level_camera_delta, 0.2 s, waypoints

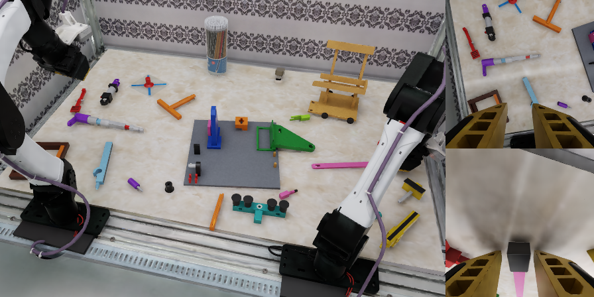R 453 741 699, -23 97 1, 3 2 -100, 33. L -350 506 765, 17 90 39, 92 0 -39, 25. Camera 755, 0 70 71, 100 1 0

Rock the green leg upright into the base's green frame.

R500500500500500500501 L500500500500500500501
